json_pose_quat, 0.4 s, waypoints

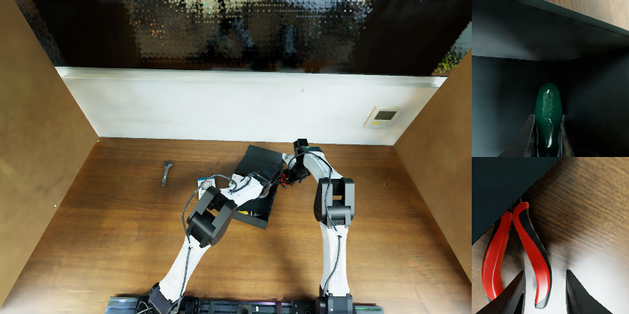R 514 -213 14, 15 7 -99, 43 -91 0, 32. L 465 3 34, 56 28 -78, 83 -27 50, 19. Camera -60 45 901, 62 0 -78, 3 -100 2
{"right": {"position": [0.514, -0.213, 0.014], "rotation": [0.017, -0.973, -0.217, -0.079], "gripper": 0.032}, "left": {"position": [0.465, 0.003, 0.034], "rotation": [0.075, 0.728, 0.601, 0.322], "gripper": 0.019}}

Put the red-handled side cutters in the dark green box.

{"right": {"position": [0.512, -0.211, 0.013], "rotation": [0.020, -0.973, -0.217, -0.076], "gripper": 0.000}, "left": {"position": [0.461, 0.007, 0.026], "rotation": [0.067, 0.730, 0.600, 0.322], "gripper": 0.031}}
